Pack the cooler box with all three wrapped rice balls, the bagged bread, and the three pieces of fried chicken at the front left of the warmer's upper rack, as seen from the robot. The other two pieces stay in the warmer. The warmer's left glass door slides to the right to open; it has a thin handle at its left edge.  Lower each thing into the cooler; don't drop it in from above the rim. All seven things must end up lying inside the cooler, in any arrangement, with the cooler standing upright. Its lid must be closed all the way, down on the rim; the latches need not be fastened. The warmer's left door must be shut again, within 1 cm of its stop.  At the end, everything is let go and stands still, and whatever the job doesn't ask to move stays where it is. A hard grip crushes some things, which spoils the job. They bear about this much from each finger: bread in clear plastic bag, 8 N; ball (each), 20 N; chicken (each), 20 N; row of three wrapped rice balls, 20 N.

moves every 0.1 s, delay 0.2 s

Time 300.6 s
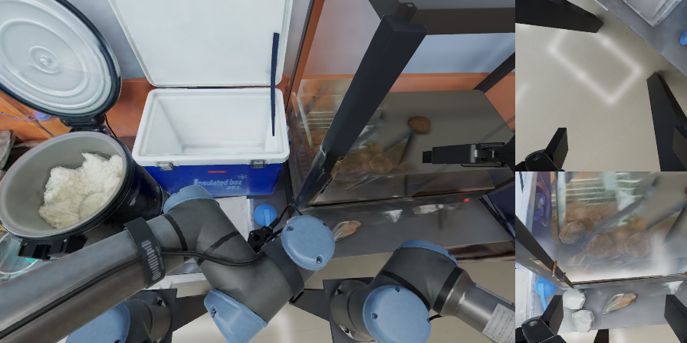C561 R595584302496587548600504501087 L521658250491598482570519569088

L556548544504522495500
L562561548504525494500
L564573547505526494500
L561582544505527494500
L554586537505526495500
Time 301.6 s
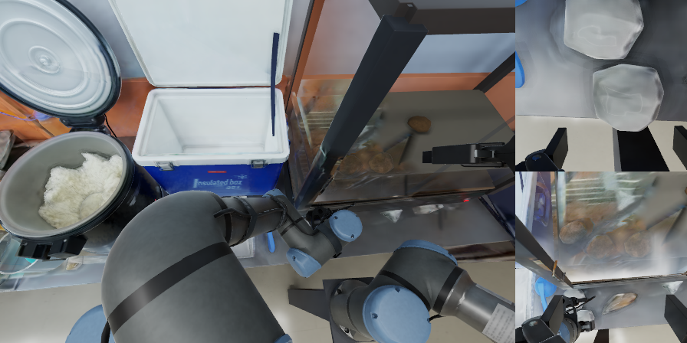C561 R595584302496587548600504501087 L566716282499600499600501510088

L501505501
hold
hold
hold
L501506499
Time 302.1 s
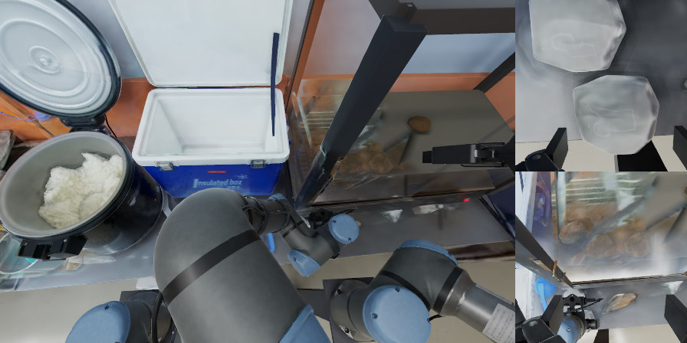C561 R595584302496587548600504501087 L567720283500600500600500505088

L502512498500499500500
L502511499
L501511499
L501512500
L500512500
L501511500
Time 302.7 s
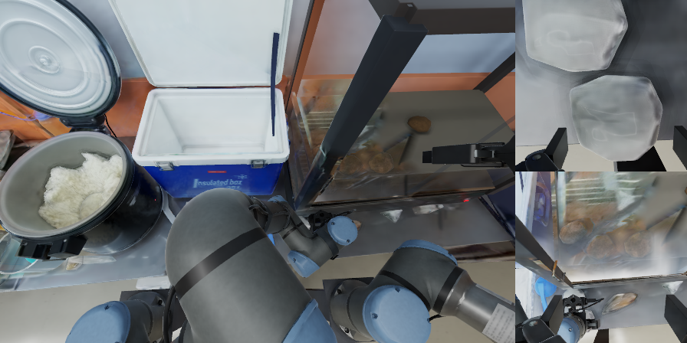C561 R595584302496587548600504501087 L567725282500600500600500506088

L501512500
L500511500
L500511500
L501511500
L500510500
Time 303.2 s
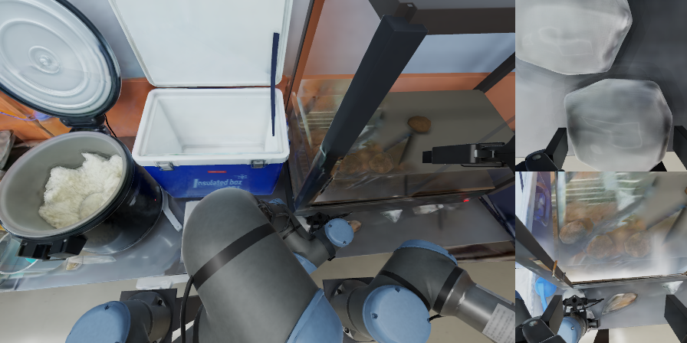C561 R595584302496587548600504501087 L568730282500600500600500506088

L501508501
L501508500
L500509500
L501506500
L501503500500500500475
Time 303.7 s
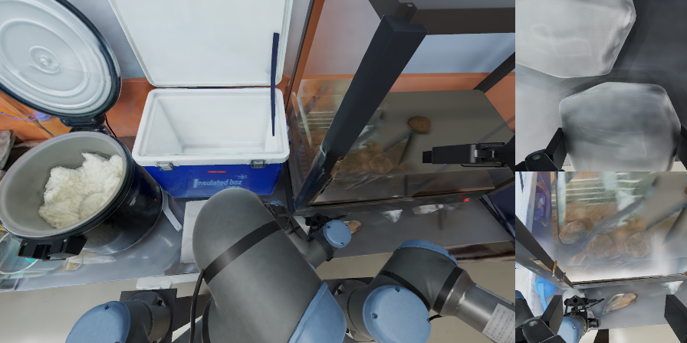C561 R595584302496587548600504501087 L567734282500600500600500506088

L501501500500500500475
L500500500500500500477
L500500500500500500494
L500500500500500500495
L500500500500500500495
